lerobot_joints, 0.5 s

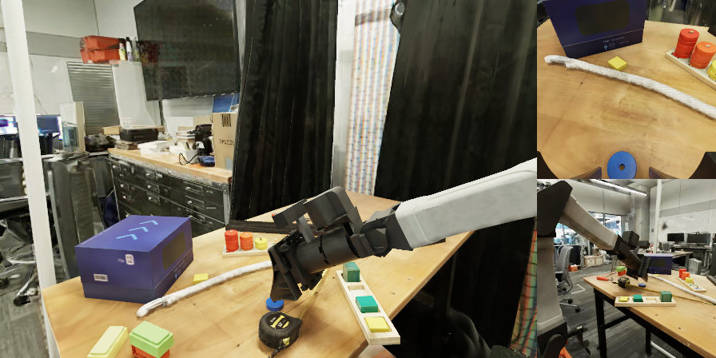R joints 14 90 61 -3 0 0, 434 109 40, 82 21 -53, 24 -97 0, 51. Camera 67 476 393, 72 -66 -23, -68 -73 -2
{"j1.pos": 14.2, "j2.pos": 90.1, "j3.pos": 61.3, "j4.pos": -3.1, "j5.pos": 0.1, "j6.pos": 0.1, "grip.pos": 69}

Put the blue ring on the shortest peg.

{"j1.pos": 14.5, "j2.pos": 89.7, "j3.pos": 60.8, "j4.pos": -3.7, "j5.pos": -0.2, "j6.pos": 0.1, "grip.pos": 68}
